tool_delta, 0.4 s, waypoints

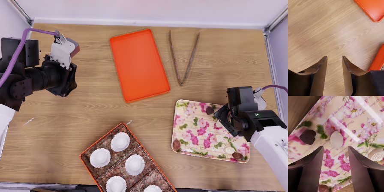R 307 690 115, 32 91 26, 63 0 -78, 47. L -236 555 217, 29 82 49, 86 1 -51, 29. Camera 752, 0 96 29, 100 0 0

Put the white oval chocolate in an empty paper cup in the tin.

R484500537504500492499 L500500500500500500499
